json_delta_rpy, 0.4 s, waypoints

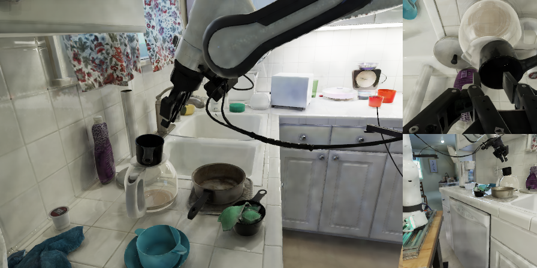R 658 137 262, 50 7 -86, -32 94 -11, 28. Camera 161 569 464, 62 -70 -35, -76 -65 -5

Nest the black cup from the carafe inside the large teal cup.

{"arm": {"position": {"x": 19.2, "y": -1.5, "z": 0.6}, "rotation": {"roll": -0.4, "pitch": -1.0, "yaw": 1.0}}}
